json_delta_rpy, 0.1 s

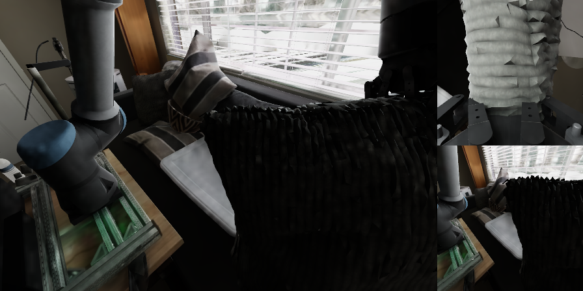R 421 -566 618, -30 -35 -89, -58 -68 45, 15. Camera 67 -539 782, 52 59 -62, 71 -70 -6

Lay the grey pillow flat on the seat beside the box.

{"arm": {"position": {"x": -1.2, "y": 4.0, "z": -2.2}, "rotation": {"roll": -2.2, "pitch": 1.6, "yaw": 2.8}, "grip": 0.00}}
